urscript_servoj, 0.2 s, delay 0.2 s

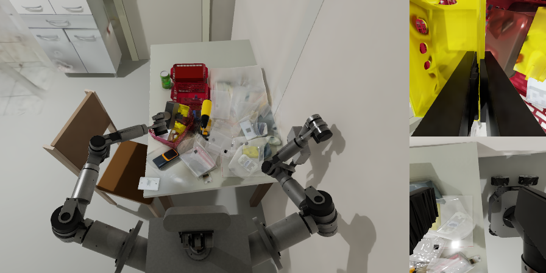R joints 155 -93 -37 -113 -75 148 14, 340 -443 229, -5 1 -100, -100 1 5, 72. L joints 5 75 2 -55 -60 41 31, 694 105 139, 62 -23 -75, -70 26 -67, 1. Camera -148 -11 1242, 53 -3 -85, -4 -100 1
servoj([2.7119, -1.6171, -0.6476, -1.9772, -1.3086, 2.5888, 0.2428]) # right
rq_move(1) # right
servoj([0.0884, 1.3021, 0.0334, -0.9533, -1.0436, 0.7106, 0.5447]) # left
rq_move(250) # left

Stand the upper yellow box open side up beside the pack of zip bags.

servoj([0.0238, 1.2404, -0.0080, -1.0141, -1.0914, 0.7718, 0.5832]) # left
rq_move(255) # left
